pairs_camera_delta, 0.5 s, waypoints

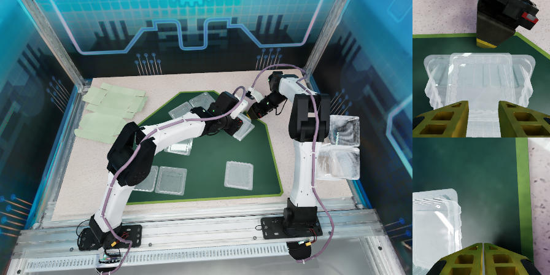R 194 -92 1004, -56 43 71, 63 -34 70, 0. L 112 -64 886, 49 -6 87, 73 58 -36, 25. Camera 824, 0 -53 -85

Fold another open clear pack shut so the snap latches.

R: position x=-1 y=+2 z=+2 rotation rx=+0.0 ry=-0.4 rz=+0.2 | L: position x=+29 y=-5 z=+50 rotation rx=-0.9 ry=-0.6 rz=+0.5 grip=+1
